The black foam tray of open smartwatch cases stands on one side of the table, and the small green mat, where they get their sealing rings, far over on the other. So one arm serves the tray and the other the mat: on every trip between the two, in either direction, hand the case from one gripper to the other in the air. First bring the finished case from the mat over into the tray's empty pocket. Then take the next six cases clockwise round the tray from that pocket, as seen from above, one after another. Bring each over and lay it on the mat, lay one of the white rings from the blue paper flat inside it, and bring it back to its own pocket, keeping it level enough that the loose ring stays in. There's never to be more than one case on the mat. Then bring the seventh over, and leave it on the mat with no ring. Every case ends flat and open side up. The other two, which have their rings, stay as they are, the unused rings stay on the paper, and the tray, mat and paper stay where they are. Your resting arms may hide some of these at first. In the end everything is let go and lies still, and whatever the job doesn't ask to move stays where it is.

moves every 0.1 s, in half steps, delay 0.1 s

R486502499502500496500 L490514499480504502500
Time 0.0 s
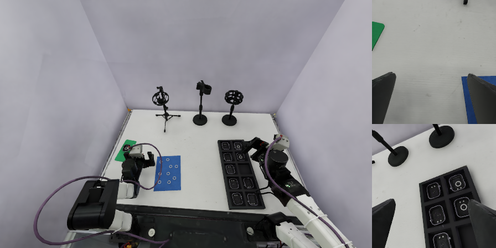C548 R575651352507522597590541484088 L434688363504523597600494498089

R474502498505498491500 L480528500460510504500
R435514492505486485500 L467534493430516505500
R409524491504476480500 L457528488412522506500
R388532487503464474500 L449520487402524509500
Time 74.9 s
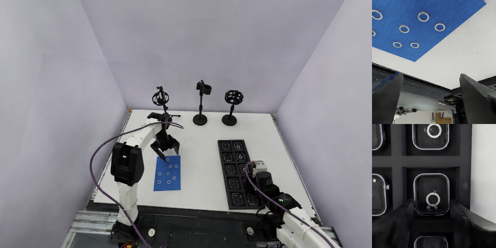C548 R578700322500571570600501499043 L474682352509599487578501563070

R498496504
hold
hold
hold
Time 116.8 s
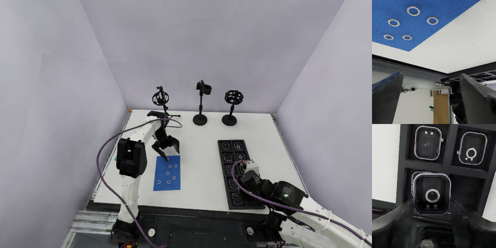C548 R566680306493583556600501510043 L476684354522594473578500563070

R563548470500516498490 L489492493
R542560480493506493490 L494498497
R527560487493498495490 L498504496
R518546494494496497490 L500506498
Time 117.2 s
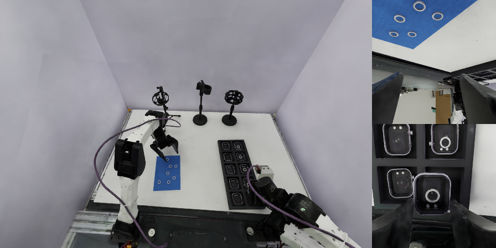C548 R574686303499582558600501500043 L474682353522594474578500562070

R512538497496496498490 L500506500
R506528497496496500490
R504524496
R502520496498498500490
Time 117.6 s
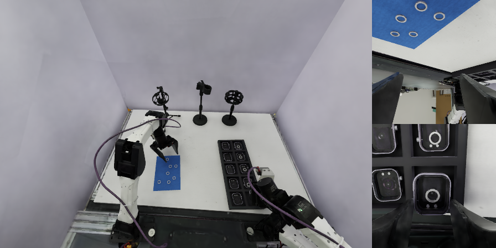C548 R577689304501582557600500498043 L474682352521594473578500562070

R499518494
R497516494
R499514494
R498512496
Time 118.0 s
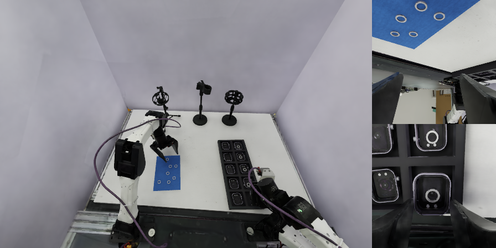C548 R577690303501582557600500497043 L474682352521594473578500562070

R498512496
R498512496
R498512496
R498510496
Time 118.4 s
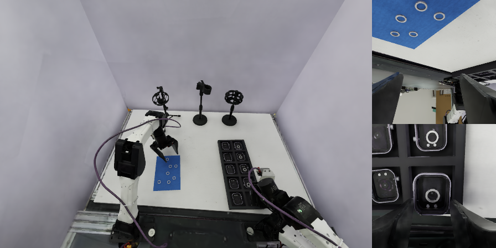C548 R577691303502583556600500497043 L474682352521594473578500562070

R498506498
R498502498
hold
hold
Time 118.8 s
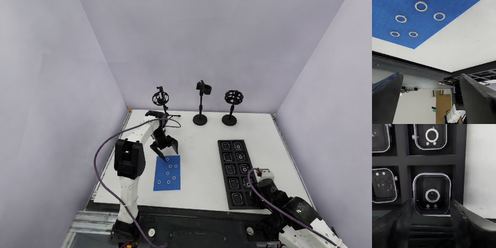C548 R577691303501583556600500498043 L474682352521594473578500562070

hold
hold
hold
hold
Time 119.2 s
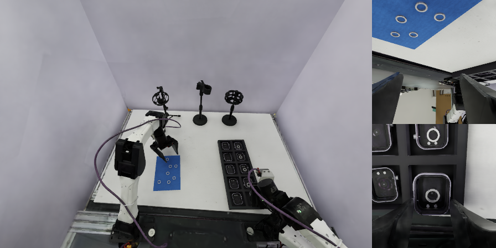C548 R577691303501583556600500499043 L474683352521594473578501562070

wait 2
R497510506500500502490
R495520511502498502490
R499526506500500502490
R502524502500502500490
R502510504
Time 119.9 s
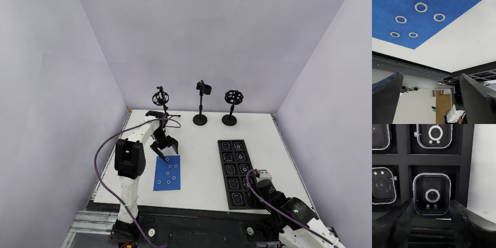C548 R577696303500584555600500500043 L474683353521594473578500562070

R502502504
R503498506
R503498506
R503508506
R501518506
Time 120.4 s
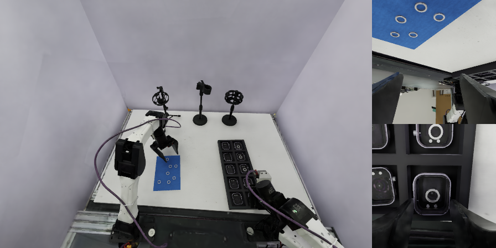C548 R577696303500583555600500500043 L474682353521594473578500562070

R503524506
R502522504
R501514506
R503508506
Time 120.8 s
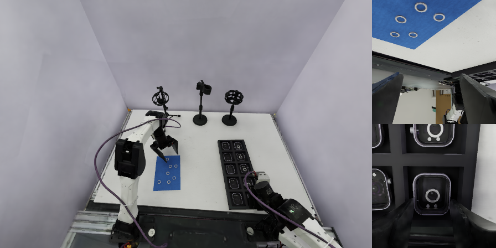C548 R577701303500584555600500500043 L474682353521594473578500562070

R503502506
R502498504
R502498504
hold
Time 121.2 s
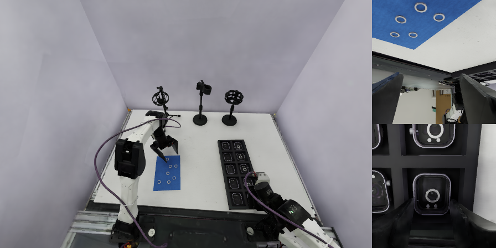C548 R577701303500583555600500500043 L474683353521594473578500562070

hold
hold
hold
hold
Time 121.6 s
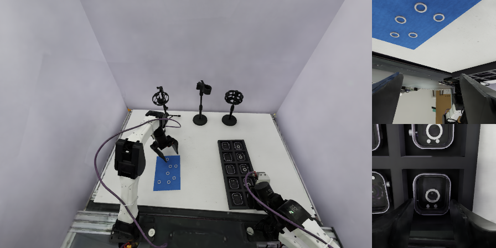C548 R577701303500583556600501499043 L474683353521594473578500562070

R502496498498500498514
R502494498498500498506
R502494498498500498505
R502494496
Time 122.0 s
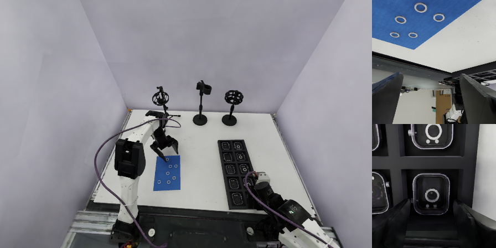C548 R577701303500583556600500499049 L474683353521594473578500562070

R502494498
R502494498
R503486494496500496500
R503480490494500497500
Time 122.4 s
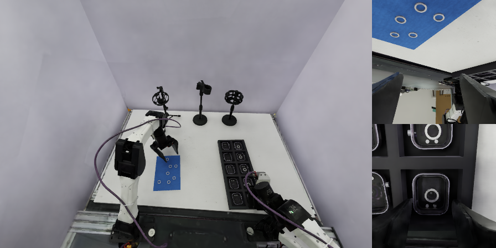C548 R577701303501583555600500499048 L474683353521594473578500562070

R503466492494500497500
R505460491
R504452496498500498500
R500450498500500500500
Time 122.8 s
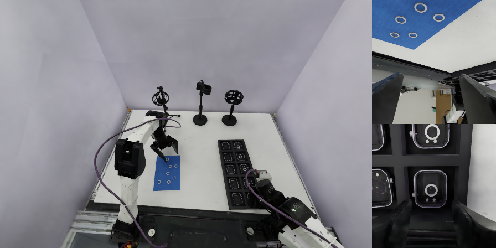C548 R577694303501584555600500499048 L474683353521594473578500562070

R480458522509510505500
R462466546513522511500
R453480551515532507485
R449482553518540504485
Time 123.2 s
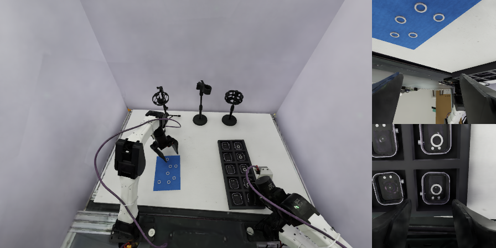C548 R574690306503583555600500494044 L474683353521594473578500562070

R447480529537534507489
R444478507553530511500
R437500474545502506500
R439528452526482496500
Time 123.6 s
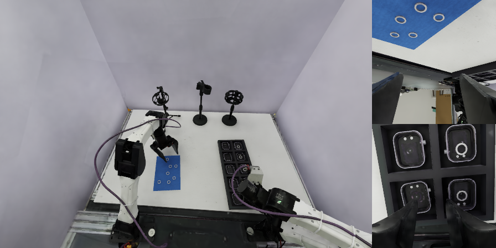C548 R561688306500575566600505494034 L474683353521594473578500562070

R465546473513488493500
R484550498510496495500
R504534520510506503500
R510522521511508505500
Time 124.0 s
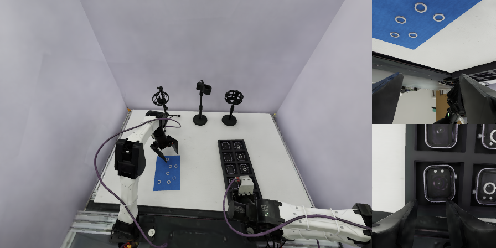C548 R555696301498574567600500503034 L474683353521594473578500562070

R514516517510506501500
R519514512508504495500
R521512510507502493500
R523510510507502493500
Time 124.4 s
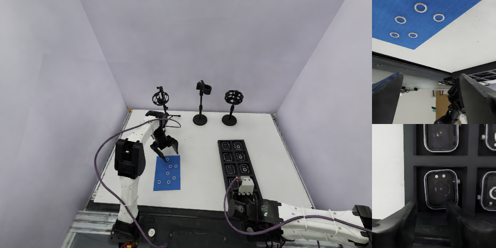C548 R555697303498573568600503500034 L474683353521594473578500562070

R523508508505502491500
R521506506505502493500
R519504506505502493500
R516504504505500493500
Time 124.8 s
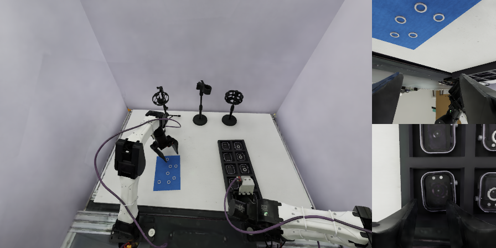C548 R556698303499573568600502499034 L474683353521594473578500562070

R516504504505500493500
R516504504505500493500
R515504505505500493500
R512502503504500496500
R508502503
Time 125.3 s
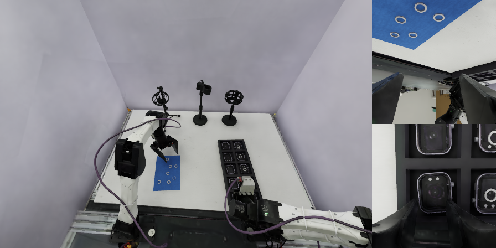C548 R558698303500572570600500499034 L474683353521594473578500562070

R504500502
hold
hold
hold
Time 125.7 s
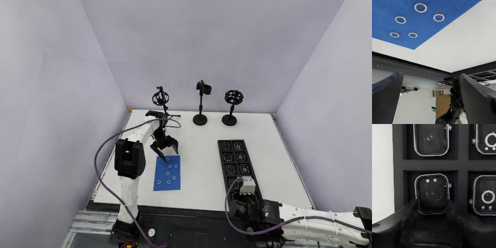C548 R558698304500571570600500500034 L474683353521594473578500562070

R500502498500500498520
R498502496500500498520
R498502496500500500515
R496502498
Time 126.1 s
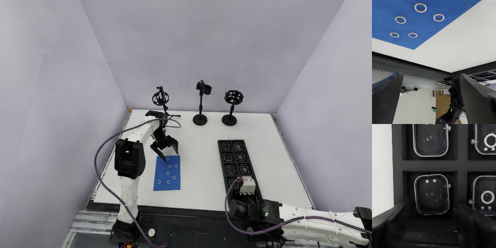C548 R558698304501571571600500499053 L474683353521594473578500562070

R496506498
R496512498
R498514498
R498514496
R500510496500500502494
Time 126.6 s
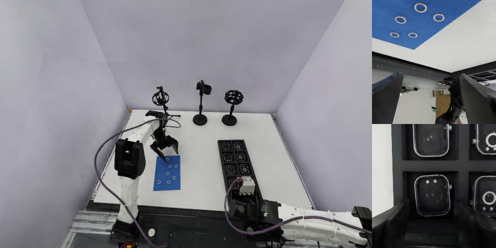C548 R558699304501571571600500499053 L474683353521594473578500562070

R500510496500500500494
R500508496
R496506496
R496504496
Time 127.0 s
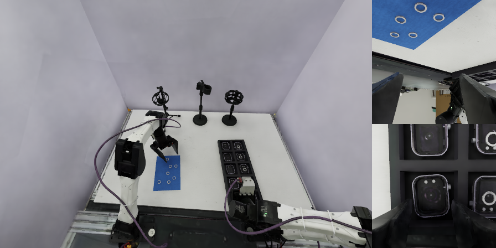C548 R558700304501571571600499499047 L474683353521594473578500562070

R496504496
R496504496
R496504496
R496504496
hold
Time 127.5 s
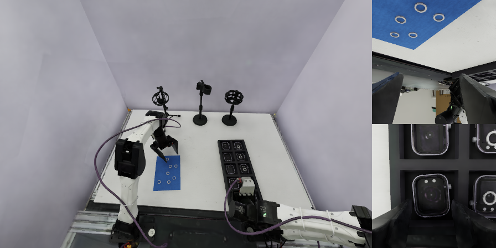C548 R558700304501571571600499499047 L474683353521594473578500562070

hold
hold
hold
R498498500500500502460
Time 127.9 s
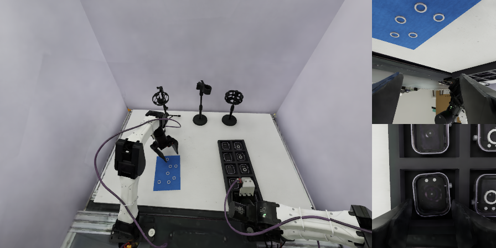C548 R558701303501571571600499499047 L474683353521594473578500562070

R498498500500500502460
R498498500500500502460
R498500500500500500460
R498500500498500500460
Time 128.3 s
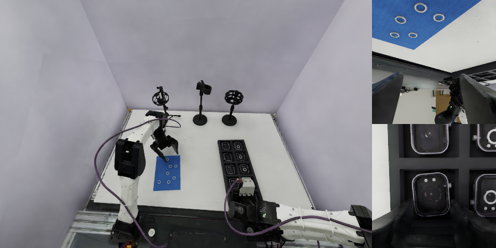C548 R558701303501571571600499499044 L474683353521594473578500562070

R500480500
R502460500
R502444500
R502434500
R490430499495486492490
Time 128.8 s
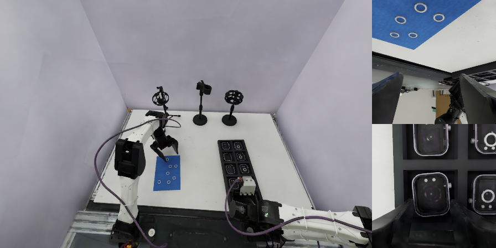C548 R557695304500570571600502499044 L474683353521594473578500562070

R482430496492470483490
R408428529502452496490
R339428562509438511490
R315452584509432513490 L515502505505492508500
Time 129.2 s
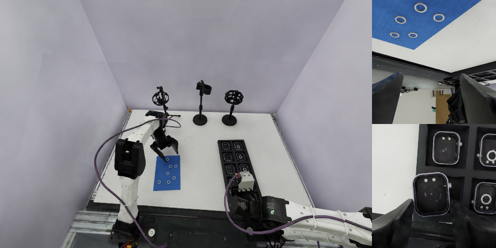C548 R549685307491570571599500513044 L474683353521594473578500562070

R310464593509426513490 L529506511511486513500
R324470589507424509490 L557506507518486518500
R333470586505424510490 L578504501524490524500
R340466588503428510490 L587498486524498522500
